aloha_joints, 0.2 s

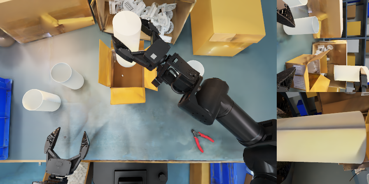R joints -50 -42 51 -109 108 -13 6, 589 33 403, 65 76 1, -74 64 19, 87. L joints 72 7 7 -150 9 -4 -6, 278 221 219, 96 -16 -22, -16 -99 2, 92. Camera 308 1 871, 16 -5 -99, 0 -100 5
[1.261, 0.116, 0.123, -2.616, 0.156, -0.065, -0.110, 1.00, -0.873, -0.729, 0.886, -1.906, 1.886, -0.230, 0.112, 0.94]

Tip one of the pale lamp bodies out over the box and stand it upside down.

[1.261, 0.116, 0.123, -2.616, 0.156, -0.065, -0.110, 1.00, -0.822, -0.786, 0.881, -2.010, 1.890, -0.203, 0.180, 0.83]
